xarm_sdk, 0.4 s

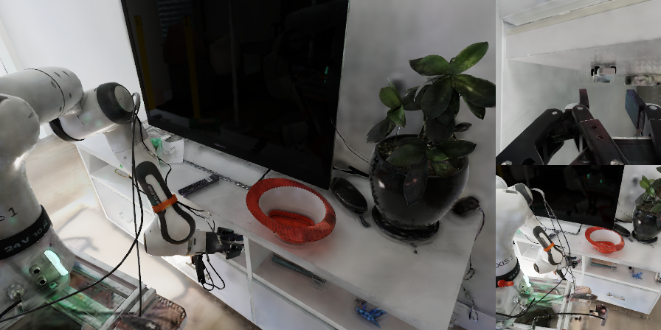R 502 -183 -160, 69 -63 -37, 67 74 0, 41. Camera -173 -640 685, 72 44 -54, 48 -88 -8
arm.set_servo_cartesian([502.1, -183.5, -160.1, 179.9, 68.6, 137.6])
arm.set_gripper_position(399)

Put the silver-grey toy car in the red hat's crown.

arm.set_servo_cartesian([515.8, -195.8, -180.0, 181.0, 66.9, 138.5])
arm.set_gripper_position(393)
